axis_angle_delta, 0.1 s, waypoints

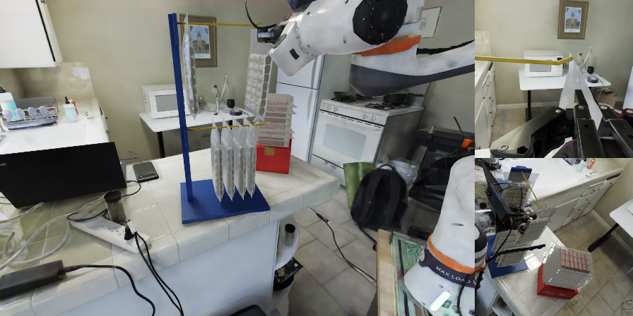R 534 34 498, 75 -66 -3, -66 -75 2, 5. Camera 264 652 466, 46 -78 -42, -86 -51 0

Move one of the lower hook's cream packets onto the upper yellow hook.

position: -0.1 -0.1 2.7; rotation: -0.07 -0.50 -0.86 4.3; gripper: 0.0
